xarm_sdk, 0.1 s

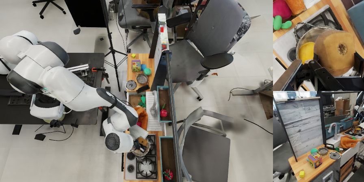R 654 -382 159, 36 4 -93, 81 -51 29, 62. Camera 632 -429 1096, -2 40 -92, 100 5 0
arm.set_servo_cartesian([653.7, -382.4, 158.7, 162.6, -12.3, 61.4])
arm.set_gripper_position(593)

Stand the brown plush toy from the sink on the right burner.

arm.set_servo_cartesian([658.9, -421.4, 154.2, 160.2, -16.7, 51.8])
arm.set_gripper_position(214)
